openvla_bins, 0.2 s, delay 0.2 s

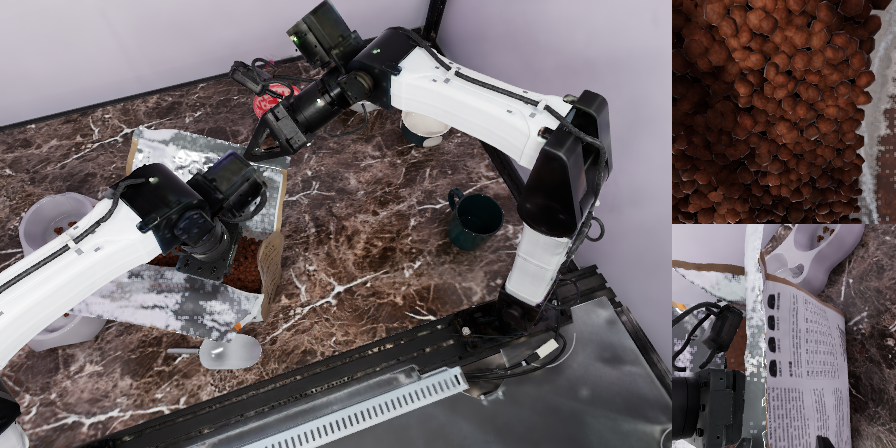R -119 -108 640, -80 50 33, 14 -37 92, 31. L -181 47 687, -5 26 97, 24 -93 26, 25. Camera 790, 1 -44 -90

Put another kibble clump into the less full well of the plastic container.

128 128 128 128 128 128 85 128 130 131 128 128 128 69
